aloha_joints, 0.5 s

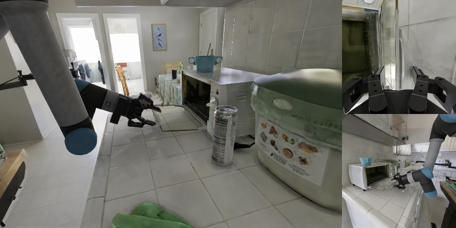R joints -177 -44 126 -234 -103 97, 610 115 54, 87 -17 -47, -46 9 -88, 48. Camera 411 -460 305, 40 84 -37, 90 -44 -4
[-3.084, -0.766, 2.207, -4.085, -1.792, 1.686, 0.57]

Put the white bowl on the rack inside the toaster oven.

[-3.074, -0.761, 2.233, -4.111, -1.800, 1.691, 0.57]
